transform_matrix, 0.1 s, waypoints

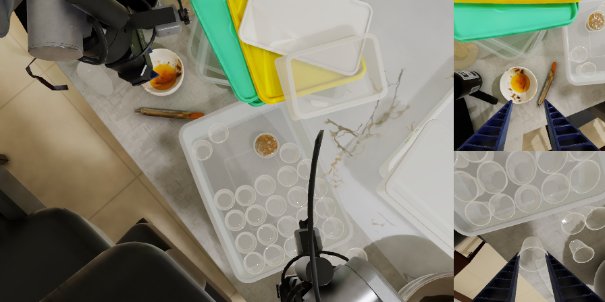R 212 -205 99, -1 0 -100, 76 -65 -1, 40. L 322 294 179, 29 -17 -94, -51 -86 0, 48. Camera 204 -4 965, 11 10 -99, 68 -74 0
right matrix: 0.648 0.762 -0.012 0.212 0.762 -0.648 -0.002 -0.205 -0.010 -0.008 -1.000 0.099; gripper: 0.040
left matrix: 0.813 -0.505 0.290 0.322 -0.475 -0.863 -0.173 0.294 0.337 0.003 -0.941 0.179; gripper: 0.048

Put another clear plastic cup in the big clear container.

right matrix: 0.640 0.768 -0.001 0.236 0.768 -0.640 0.002 -0.160 0.001 -0.002 -1.000 0.133; gripper: 0.037
left matrix: 0.819 -0.492 0.295 0.321 -0.462 -0.871 -0.169 0.294 0.340 0.002 -0.940 0.179; gripper: 0.047
